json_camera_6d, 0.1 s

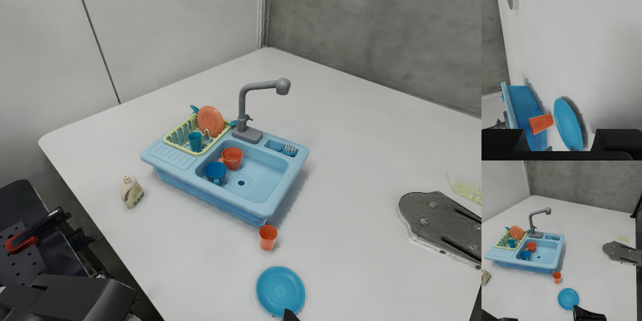R 78 276 458, 29 -20 93, -20 94 26, 22. Camera 568, 0 -73 -68
{"arm": {"position": [0.078, 0.276, 0.458], "rotation": [0.936, 0.260, -0.236, -0.196, 0.944, 0.265], "gripper": 0.022}}

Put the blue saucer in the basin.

{"arm": {"position": [0.082, 0.282, 0.456], "rotation": [0.930, 0.269, -0.249, -0.196, 0.939, 0.282], "gripper": 0.021}}
